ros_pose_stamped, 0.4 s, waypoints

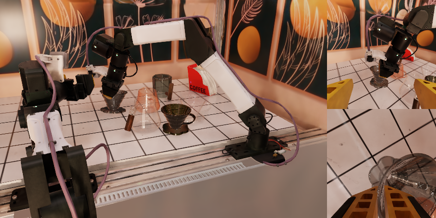R 367 93 102, 30 23 -93, 85 -50 15, 5. L 213 213 227, 81 -58 8, -59 -80 7, 79. Camera -615 256 467, 86 -33 -39, -36 -93 1
right_pose: {position: {x: 0.3675, y: 0.0927, z: 0.1016}, orientation: {x: -0.846, y: -0.497, z: -0.191, w: 0.023}}
right_gripper: {position: 0.0051}
left_pose: {position: {x: 0.2126, y: 0.2134, z: 0.2266}, orientation: {x: 0.652, y: -0.185, z: 0.691, w: 0.252}}
left_gripper: {position: 0.0791}

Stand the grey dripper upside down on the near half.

right_pose: {position: {x: 0.3334, y: 0.1233, z: 0.1831}, orientation: {x: -0.876, y: -0.358, z: -0.182, w: 0.265}}
right_gripper: {position: 0.0000}
left_pose: {position: {x: 0.2125, y: 0.2134, z: 0.2266}, orientation: {x: 0.652, y: -0.186, z: 0.691, w: 0.251}}
left_gripper: {position: 0.0797}
